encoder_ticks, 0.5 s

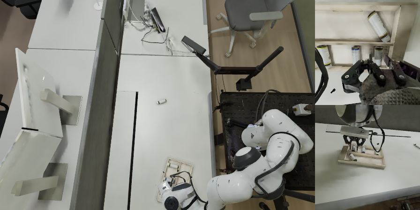R joints 41 54 -11 -92 15 145 38, 582 347 22, 0 -1 -100, 26 97 -1, 44. Camera 649 151 1325, 0 -30 -95, -100 -1 0
2518,2661,1926,1002,2222,3699,2475,44

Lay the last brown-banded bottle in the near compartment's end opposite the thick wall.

2488,2509,1904,850,2220,3698,2385,44
